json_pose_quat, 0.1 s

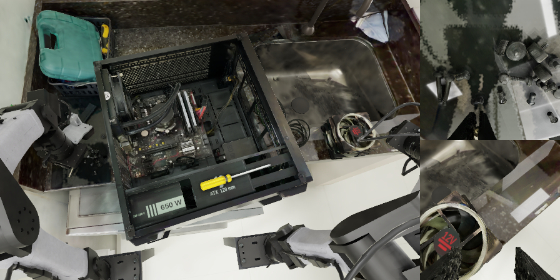R 234 -577 169, 53 -40 -75, -65 -76 -5, 43. L 295 301 19, -11 5 -99, -42 -91 0, 6. Camera 60 -2 739, 34 -12 -93, -13 -99 8
{"right": {"position": [0.234, -0.577, 0.169], "rotation": [0.100, 0.874, -0.332, 0.339], "gripper": 0.043}, "left": {"position": [0.295, 0.301, 0.019], "rotation": [0.015, -0.975, 0.215, 0.058], "gripper": 0.006}}

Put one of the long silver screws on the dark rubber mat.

{"left": {"position": [0.290, 0.300, 0.019], "rotation": [0.009, -0.974, 0.217, 0.067], "gripper": 0.003}}
